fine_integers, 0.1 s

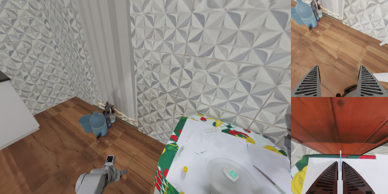R 365 -764 27, -14 -37 -92, -87 49 -6, 12. L 442 218 -152, 51 -2 -86, -1 -100 2, 119. Base. Camera 47 23 692, 84 1 -54, 0 -100 0
36547,-76407,2677,14015,-24220,3663,1196,44183,21783,-15183,30099,-62,8184,11895,0,0,0

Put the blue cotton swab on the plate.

36539,-76379,2612,14015,-24220,3663,1148,44175,21782,-15183,30099,-62,8183,11895,-15,6,-4
